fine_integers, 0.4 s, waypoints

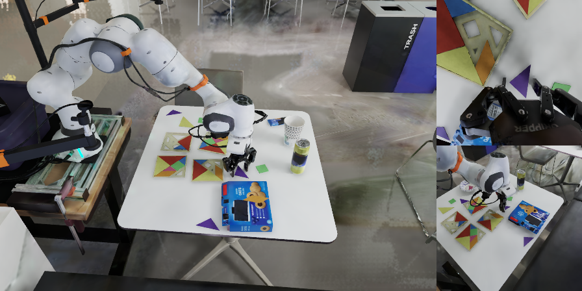R 659 -77 9, 0 0 -100, 84 54 0, 61. Camera 650 -979 920, -6 76 -65, 100 8 0
65898,-7701,862,15137,27510,-3,6114

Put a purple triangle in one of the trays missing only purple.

65843,-7774,1055,15155,27485,-4,5916
